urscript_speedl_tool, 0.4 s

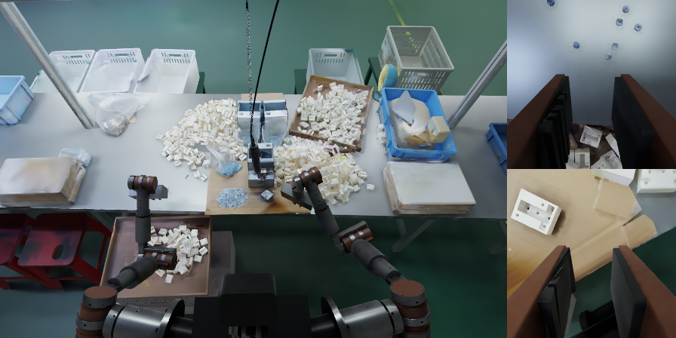R 179 1237 649, 13 97 22, 86 1 -51, 21. L -489 1250 695, 0 95 30, 100 0 3, 21. Camera 1311, -2 83 56, 100 2 0

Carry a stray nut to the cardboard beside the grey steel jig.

speedl(in_tool([0.000, 0.000, 0.000, -0.01, 0.00, 0.00]), a=5) # right
rq_move(187) # right
speedl(in_tool([0.002, 0.001, 0.009, 0.00, -0.01, 0.00]), a=5) # left
rq_move(187) # left
